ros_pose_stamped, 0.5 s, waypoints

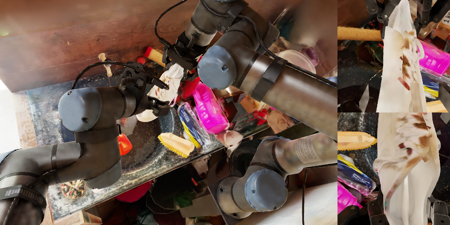R 441 -178 267, 3 15 -99, 81 58 11, 52. L 389 -88 263, 29 -72 -63, -87 -48 15, 88. Camera 101 120 794, 36 -36 -86, -42 -89 20
right_pose: {position: {x: 0.4408, y: -0.1775, z: 0.2670}, orientation: {x: -0.453, y: -0.888, z: -0.074, w: 0.022}}
right_gripper: {position: 0.0518}
left_pose: {position: {x: 0.3893, y: -0.0879, z: 0.2633}, orientation: {x: 0.793, y: -0.432, z: 0.331, w: 0.275}}
left_gripper: {position: 0.0876}

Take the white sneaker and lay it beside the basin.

right_pose: {position: {x: 0.4408, y: -0.1775, z: 0.2671}, orientation: {x: -0.453, y: -0.888, z: -0.074, w: 0.022}}
right_gripper: {position: 0.0117}
left_pose: {position: {x: 0.3971, y: -0.1074, z: 0.2478}, orientation: {x: 0.792, y: -0.433, z: 0.332, w: 0.274}}
left_gripper: {position: 0.0875}
